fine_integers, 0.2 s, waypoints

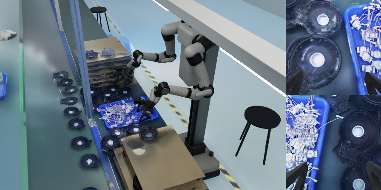R 484 -180 141, 59 18 -79, 22 -97 -6, 89. L 477 224 141, 60 -13 -79, -14 -99 6, 89. Base. Camera 912 1538 1245, -27 -78 -56, -94 33 0
48442,-17988,14133,-28384,-2841,-9687,8872,47731,22389,14145,28773,-1790,9723,8928,0,0,0

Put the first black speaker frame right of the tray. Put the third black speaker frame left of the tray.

48441,-17992,14131,-28391,-2830,-9664,8872,47731,22390,14145,28788,-1778,9696,8928,985,200,0
